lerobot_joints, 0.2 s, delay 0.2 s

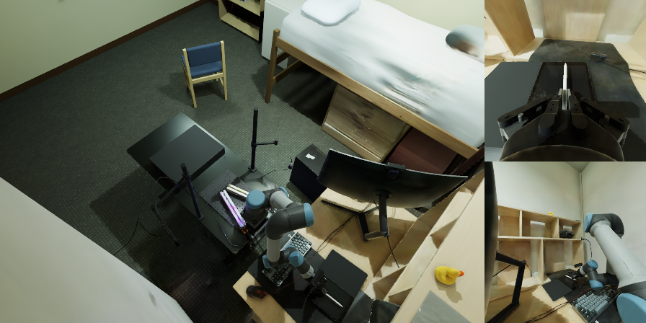R joints -212 -49 127 -215 -62 -24, 632 -97 64, 80 6 -60, 7 -100 0, 9. Camera 489 -639 1871, -38 40 -83, 73 69 0
{"j1.pos": -211.7, "j2.pos": -48.5, "j3.pos": 126.9, "j4.pos": -215.4, "j5.pos": -62.0, "j6.pos": -23.7, "grip.pos": 11}

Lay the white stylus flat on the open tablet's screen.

{"j1.pos": -211.7, "j2.pos": -47.3, "j3.pos": 126.8, "j4.pos": -216.6, "j5.pos": -62.0, "j6.pos": -23.7, "grip.pos": 0}
